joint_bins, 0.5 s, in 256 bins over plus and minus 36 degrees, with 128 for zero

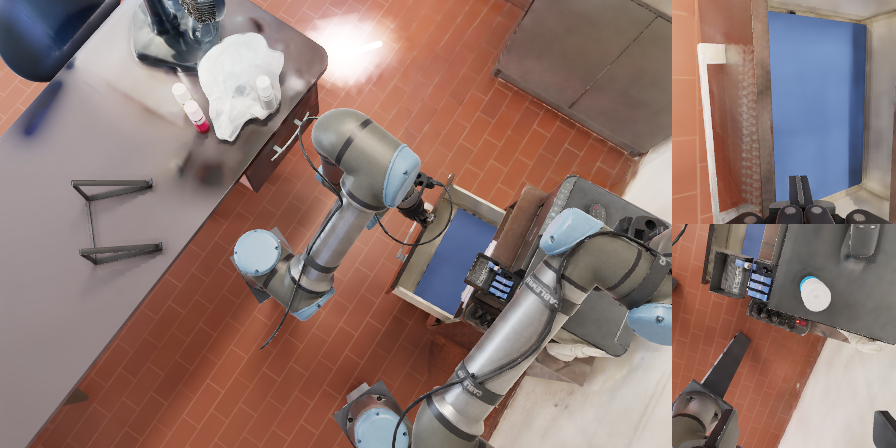R joints -70 -99 -55 -126 87 -22, 492 -244 1112, -13 -11 -99, 67 -74 0, 87. L joints -75 -132 -136 2 60 -11, 475 111 504, 22 -46 -86, 37 -77 51, 0. Camera 32 -33 2105, 13 19 -97, 82 -57 0

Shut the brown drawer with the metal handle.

128 128 128 128 128 128 254 145 118 123 134 115 147 1
